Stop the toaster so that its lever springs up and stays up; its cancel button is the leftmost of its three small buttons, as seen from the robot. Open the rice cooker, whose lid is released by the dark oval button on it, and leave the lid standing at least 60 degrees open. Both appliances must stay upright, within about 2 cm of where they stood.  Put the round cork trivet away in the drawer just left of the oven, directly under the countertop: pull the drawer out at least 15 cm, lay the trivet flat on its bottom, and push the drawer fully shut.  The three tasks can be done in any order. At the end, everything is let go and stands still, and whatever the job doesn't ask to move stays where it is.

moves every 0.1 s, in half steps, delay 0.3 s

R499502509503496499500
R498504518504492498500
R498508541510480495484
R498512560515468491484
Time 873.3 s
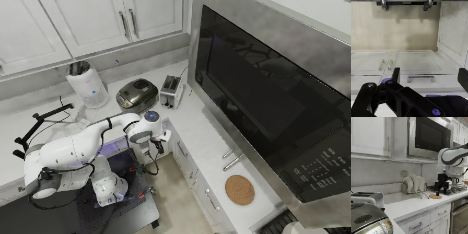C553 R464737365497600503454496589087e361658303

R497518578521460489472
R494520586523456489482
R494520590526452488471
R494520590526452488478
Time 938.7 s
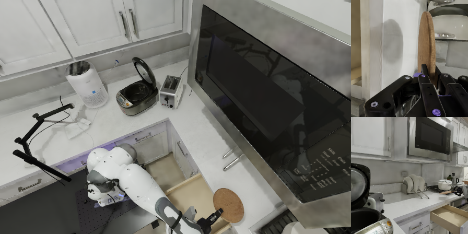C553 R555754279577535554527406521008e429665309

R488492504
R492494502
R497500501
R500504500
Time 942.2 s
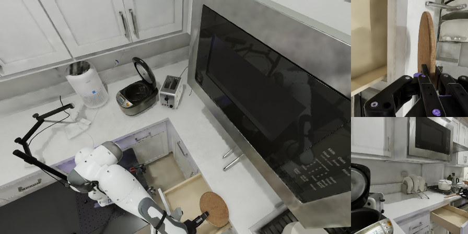C553 R533757275574545550538411524008e412658307

R444562545495502504492
R456572548494502506492
R487574548495504504492
R512578545494504501492
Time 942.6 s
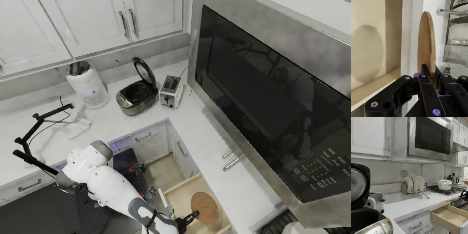C553 R522764278572550548543413526008e406656307

R528578538
R544582532
R557580526
R571576522
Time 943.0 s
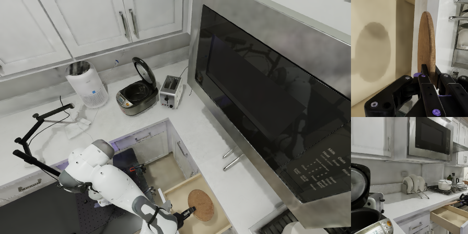C553 R521774284572552546545415527008e410657308

R561556516
R563556515
R566556515
R571560518
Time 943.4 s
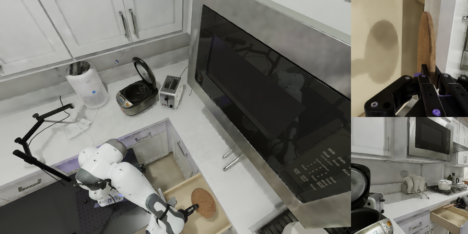C553 R528785288571554545546416528008e422661311

R556550516
R558554519502500492492
R565554521504500490492
R563550520505502489492
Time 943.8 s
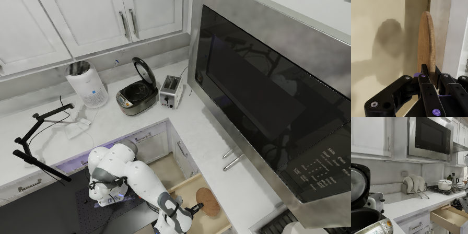C553 R537793291571554545547416528008e433667314

R565554524508502484492
R566554526511502479492
R557552521511502479492
R550548514510502480492
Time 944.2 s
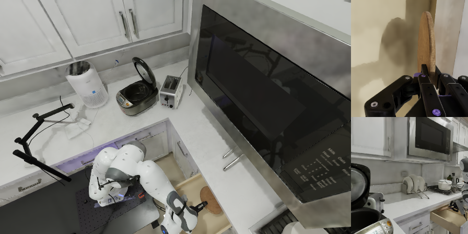C553 R545800295572551546544414526008e443675315

R538536507505502484492
R531526503503502488492
R522512499501502491492
R517504499501502491492
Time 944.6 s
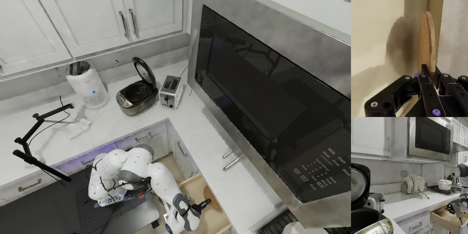C553 R552808299575544549538410522008e450682315

R511500497500502493514
R507500497501504494512
R505500496501504494512
R505498496501504494500
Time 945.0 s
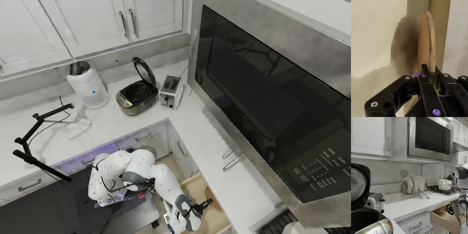C553 R554810300576543549537410522012e453686315

R505498496501504494500
R504496498501504494500
hold
hold
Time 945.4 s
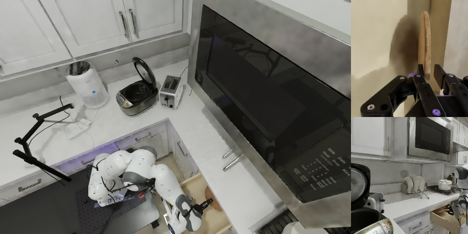C553 R554811300576543549537410522020e453686315

hold
hold
hold
R497504501498500503504
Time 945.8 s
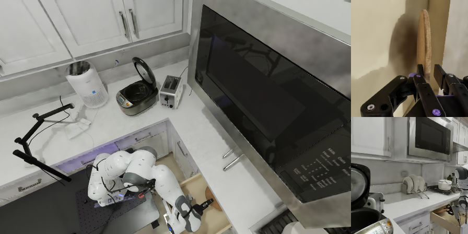C553 R555810299578541548535409521020e453686315

R496510500496500507500
R494522499491500515513
R492534498486500522509
R491542499482498529510
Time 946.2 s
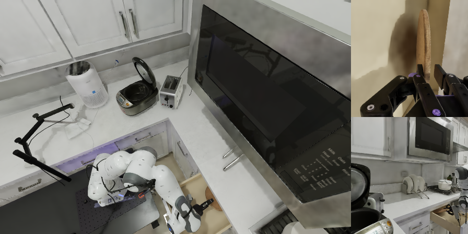C553 R555810299578541548535409521024e453686315

R494544501483498532500
R497544501482498533505
R498544496482498533500
R499540494484498530500
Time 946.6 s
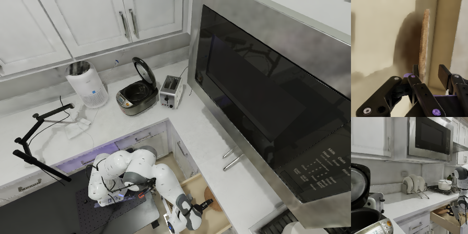C553 R554815299574550545542413526037e453686316

R499532490487500525500
R497524486487500520500
R493516481488500519500
R482512475486500522500
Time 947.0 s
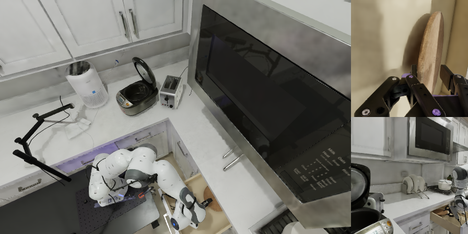C553 R553820300568560542551420532039e454687319

R475508473484502526500
R468500468483502527500
R464492471484502526500
R451468465486502522500
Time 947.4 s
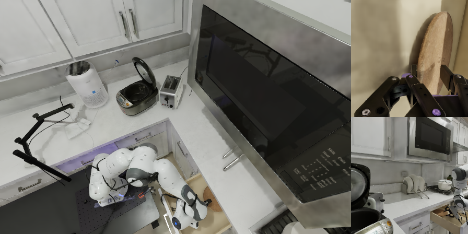C553 R551823298563567540556425536039e454688321

R441444462490502517500
R428412461493500512500
R418388461495500509500
R407370464496496507500
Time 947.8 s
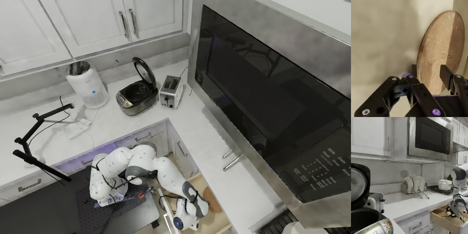C553 R547822294557574536562433540039e452685321

R398360468498494508500
R395358473498494508500
R394358477498494508500
R411382485499496506500
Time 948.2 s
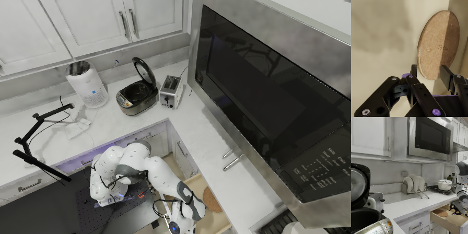C553 R537808286553576536563436544039e442674319

R427406493498496503500
R448442501
R465468504
R479486504496504507500
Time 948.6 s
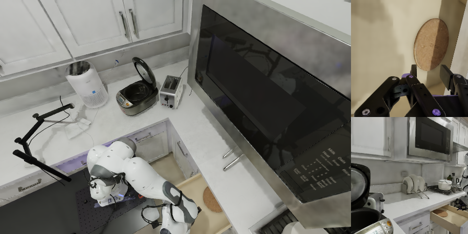C553 R526791281551577538561437547039e427663315

R486494501496504507500
R489494498496504507500
R491494495494504506500
R493490496
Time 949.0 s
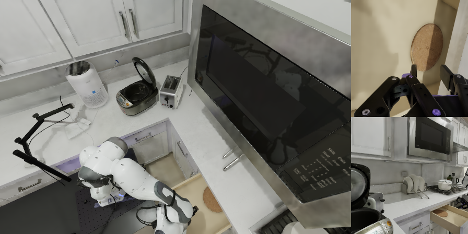C553 R523788283551577539561436547039e421660313

R495490497
R496492500
R497496498
hold
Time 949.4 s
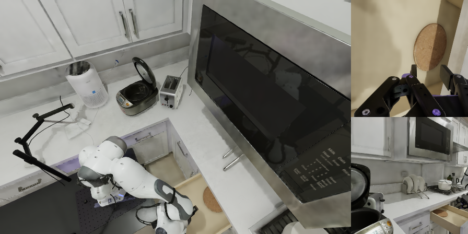C553 R522787282549579537563439548039e420659313

hold
hold
hold
hold
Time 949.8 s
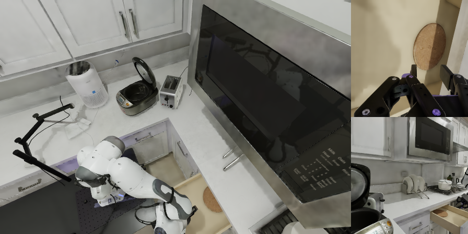C553 R521786282549579537563439547039e418659313

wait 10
R489502491501498498500
R475502483
R449502469505496496500
R427500458506494494500
R416494458510492492500
R409486461512492488500
R409480465513490487500
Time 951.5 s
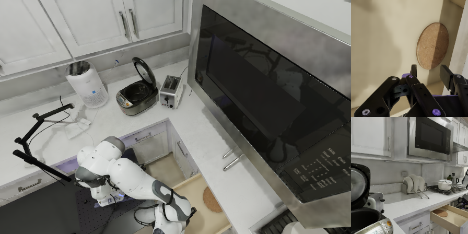C553 R517788278549580536564440548039e417659312

R407476469511490486500
R427476481510492487500
R429476482511492486500
R427478481511492486500
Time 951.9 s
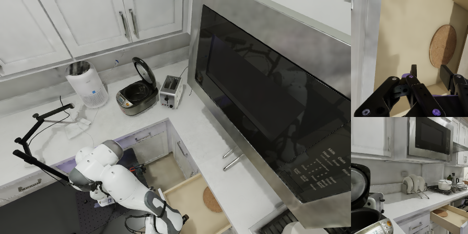C553 R504790269549578539561437548039e414658308

R418480473511492486500
R433480480510492487500
R432480477511492486500
R430484476511492486500
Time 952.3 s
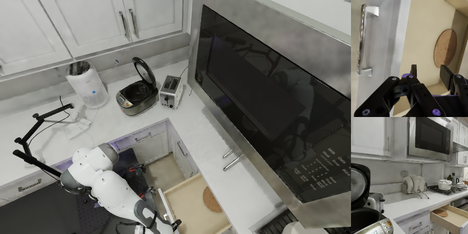C553 R493789264549576543558435548039e410657305

R422488471509492485500
R428516472509492485513
R439544477511490486513
R458552484509492489511
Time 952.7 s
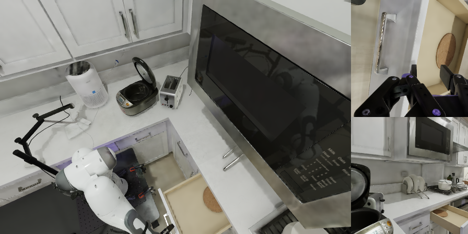C553 R483788259551572547554431547039e409657302

R484572488505494491518
R505584489505494491517
R517594492506494490514
R517578492505494491505
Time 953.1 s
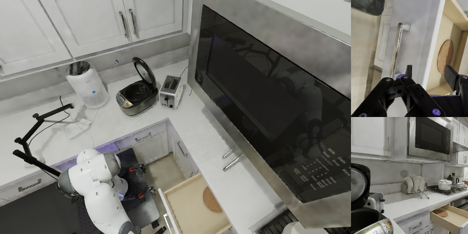C553 R473794256552568552550426546054e415661299

R516582489504496490514
R522582488505496489514
R523578489506498487512
R535568493506498487507
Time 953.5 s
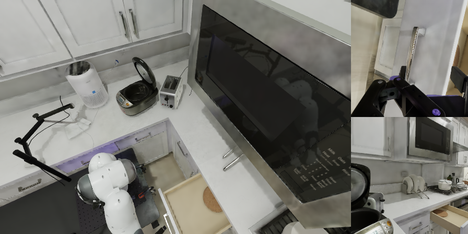C553 R473807258551566555548425546071e429669295

R545558499503498488500
R563536508503500488500
R575518516502502489500
R590504522500502488500
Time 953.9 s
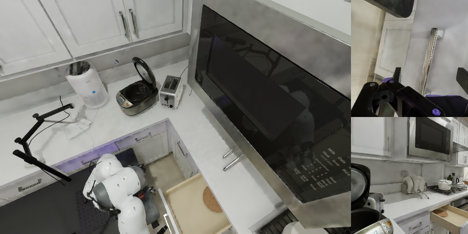C553 R475819259550564558546424546087e438677291

R596498526499504490500
R589496524500506493500
R601496531500506496500
R607498533500506496500
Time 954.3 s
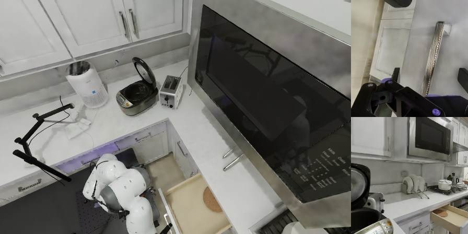C553 R484822263551563559543422546087e442681291

R610498535500506496500
R614500537500506496500
R615500538499508497500
R611502537499508497500
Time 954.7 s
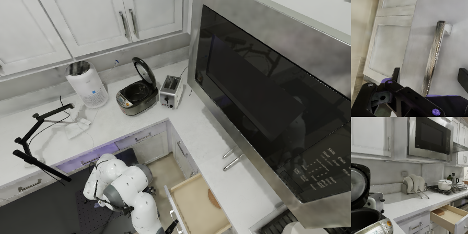C553 R495822268551562559542422546087e444682295

R611502537499508497500
R611502537501506498500
R609504536501506498500
R611506537502506497500
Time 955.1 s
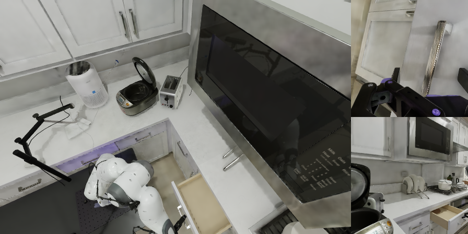C553 R508822275551562559542422546087e447683299

R611506537502506497500
R609506536502508497500
R611506537501508498500
R612506539499506497500
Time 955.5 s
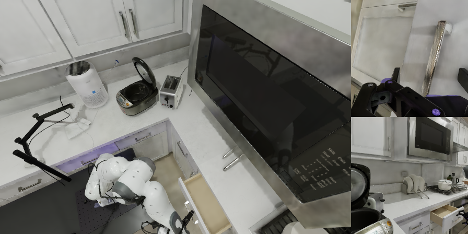C553 R521823281551562559542422546087e450685302

R612506539499506497500
R614506540502506497500
R614508540502508497500
R594508530502508497500
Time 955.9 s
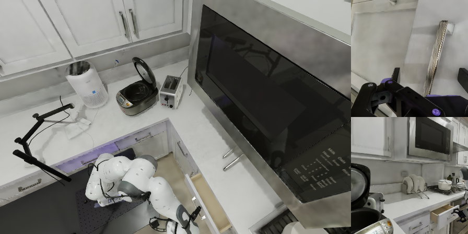C553 R534823288551563559542422547087e453688305

R584506523501506498500
R575504520501506498500
R568502516502506497500
R564502514502508497500
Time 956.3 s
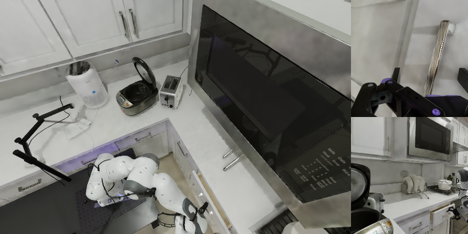C553 R546824294551563559542422547087e456691308

R556500511502508497500
R551500508502508497500
R545500507502508497500
R544498506502508497500
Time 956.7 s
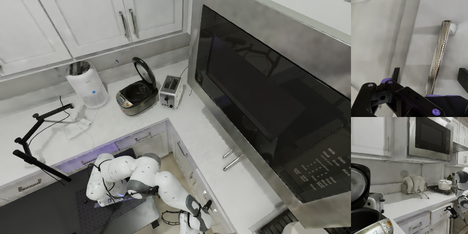C553 R552824297551563559542422547087e458694309

R542498505502508497500
R542498505502506497500
R541498506502506497500
R541498506502508497500
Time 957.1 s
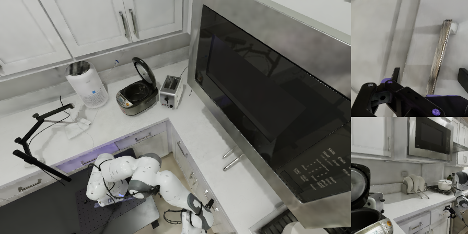C553 R554825298551563559542422547087e458695310

R537498504501508498500
R536496503501508498500
R531496503502506497500
R533496504502506497500
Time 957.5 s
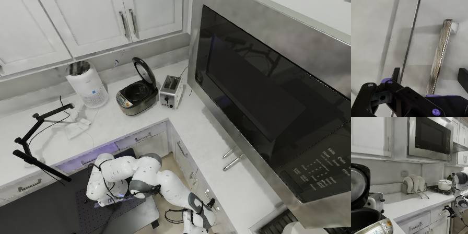C553 R556825299551563559542422547087e459696310

R525492501502506497500
R517488496502506497500
R497478486502506497500
R477468476502506497500
R455458466502506497500
R439450462502506497500
R434446469503504495500
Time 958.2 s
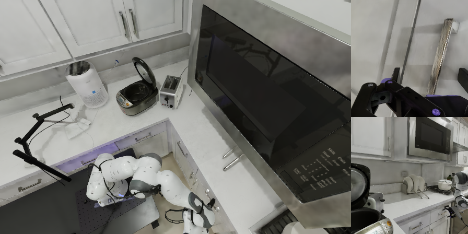C553 R556825298551563558542422547087e458695310

R448450482504500493500
R451452491504498493500
R456458494506498494500
R458460495505498496500
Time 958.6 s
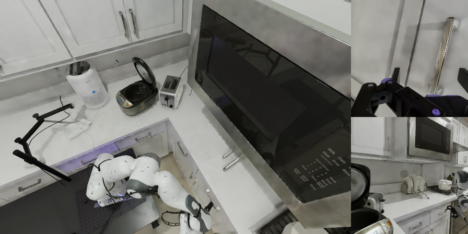C553 R550822291553564556545423546087e456692309

R461462495503498495500
R465462495504496493500
R469464497504496493500
R472466497504498493500
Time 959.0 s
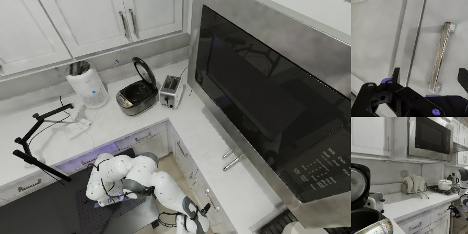C553 R545820290553564556545423546087e454688308

R472466497504498493500
R472466497504498493500
R477468500504498493500
R481468500504498493500
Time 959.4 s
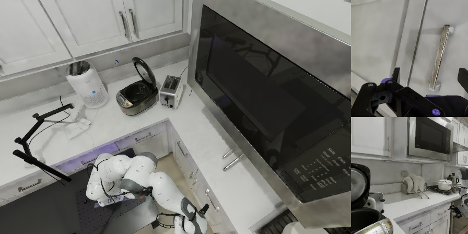C553 R543818289553564556545423546087e452686308

R485472502506498494500
R486472503506498494500
R489474503504498493500
R489474503504498493500
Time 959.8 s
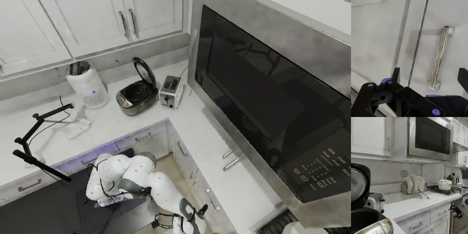C553 R541818288553564556545423546087e451685307

R490476501503498495500
R493482500
R496490500
hold
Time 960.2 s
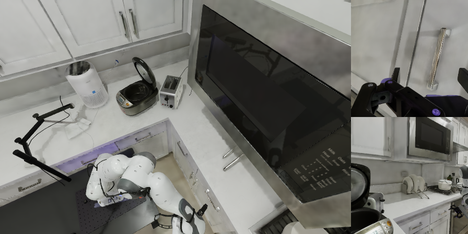C553 R540815288553562557543422545087e450684307

R501504503
R502506501
R502506501
R504506500
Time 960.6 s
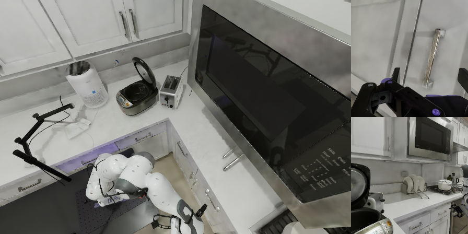C553 R540814288554561558542421545087e449683306

R504506500
R504506500
R504506500
R504506500
R504506500
R503506499
R504506498
R504504498
R504502498
R504502498
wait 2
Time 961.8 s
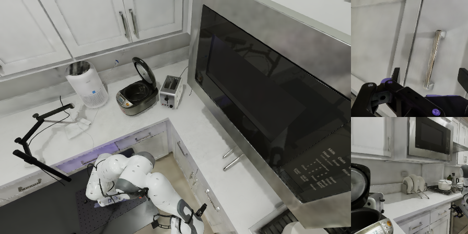C553 R540814289554562558542421545087e450683306

hold
hold
hold
hold
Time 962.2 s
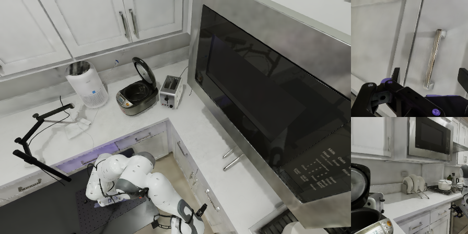C553 R540814289554562558542421545087e450683306

hold
hold
hold
hold
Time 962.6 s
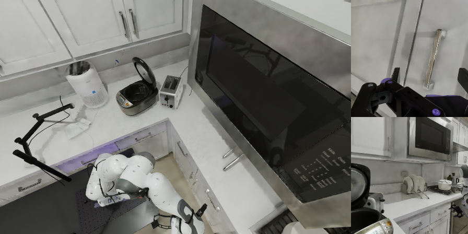C553 R540814289554562558542421545087e450683306

hold
hold
hold
hold
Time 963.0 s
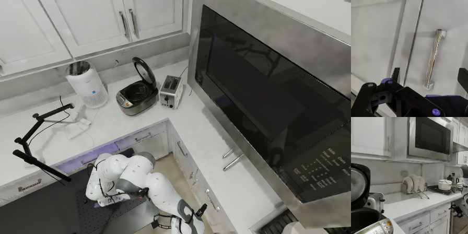C553 R540814289554562558542421545087e450683306

done
